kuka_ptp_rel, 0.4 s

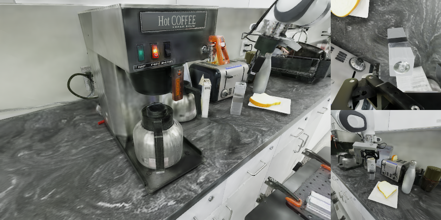R joints 19 -18 -27 -145 3 138 -45, 472 -36 189, 19 14 -97, -57 82 0, 83. Camera 57 638 418, 76 -44 -48, -52 -85 -3

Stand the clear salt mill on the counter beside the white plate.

PTP_REL {A1 0.31, A2 0.61, A3 -0.11, A4 0.43, A5 0.33, A6 -0.19, A7 -0.57}
GRIP(83.0)
